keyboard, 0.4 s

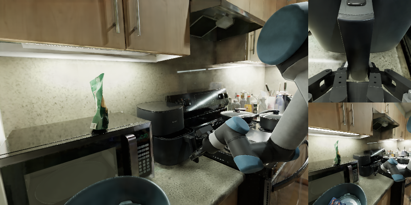R 189 388 712, -44 71 54, 78 1 63, 30. Camera 450, -1 14 99, 100 5 0

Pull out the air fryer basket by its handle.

> d14 s17 x30
